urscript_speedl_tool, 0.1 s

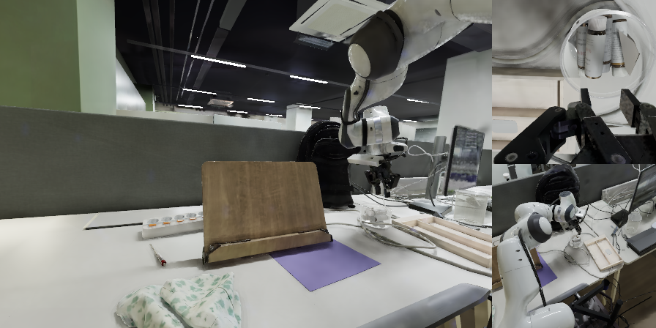R 570 169 788, 24 97 7, -26 0 97, 37. Camera 305, 0 10 100, 100 -5 0

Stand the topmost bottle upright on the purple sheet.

speedl(in_tool([0.042, 0.005, 0.039, -0.02, -0.40, 0.02]), a=5)
rq_move(152)
